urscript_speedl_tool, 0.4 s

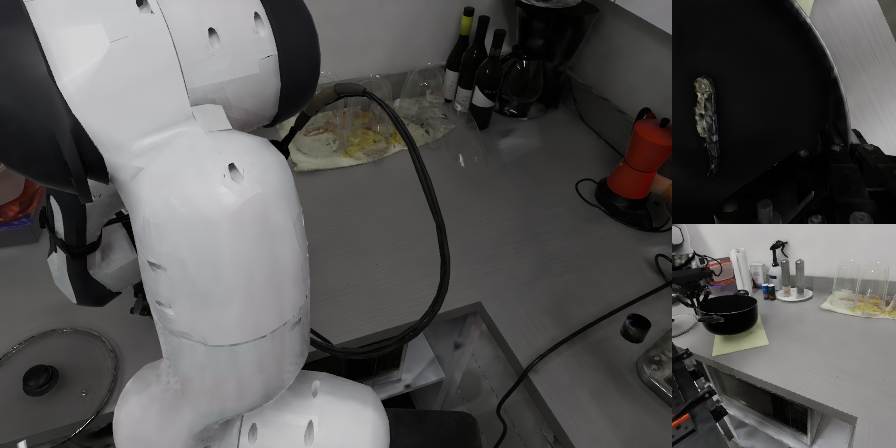R -313 764 499, 1 100 -4, -21 -4 -98, 4. Camera 874, 0 73 69, 100 0 0

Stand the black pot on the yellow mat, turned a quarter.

speedl(in_tool([0.039, 0.004, 0.038, 0.00, 0.01, 0.22]), a=5)
rq_move(254)
